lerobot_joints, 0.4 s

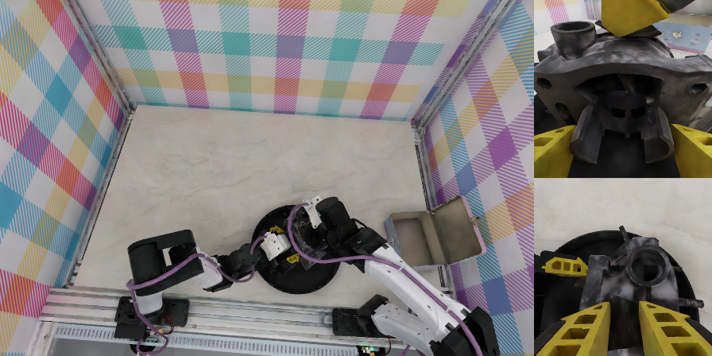R joints 37 62 43 -33 -2 4, 234 -120 139, 46 39 -80, 58 -81 -7, 22. L joints -65 107 26 62 -9 -2, 201 -70 67, 53 -79 -32, -83 -55 -2, 75. Camera -90 -10 1000, 48 1 -88, 5 -100 1
{"right_j1.pos": 37.4, "right_j2.pos": 62.4, "right_j3.pos": 42.6, "right_j4.pos": -32.6, "right_j5.pos": -2.0, "right_j6.pos": 4.4, "right_grip.pos": 24, "left_j1.pos": -65.4, "left_j2.pos": 107.3, "left_j3.pos": 26.5, "left_j4.pos": 62.3, "left_j5.pos": -8.9, "left_j6.pos": -1.5, "left_grip.pos": 81}

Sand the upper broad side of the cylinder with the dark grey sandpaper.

{"right_j1.pos": 37.5, "right_j2.pos": 61.3, "right_j3.pos": 40.8, "right_j4.pos": -31.6, "right_j5.pos": -0.1, "right_j6.pos": 4.8, "right_grip.pos": 18, "left_j1.pos": -65.4, "left_j2.pos": 107.3, "left_j3.pos": 26.5, "left_j4.pos": 62.3, "left_j5.pos": -8.9, "left_j6.pos": -1.5, "left_grip.pos": 75}
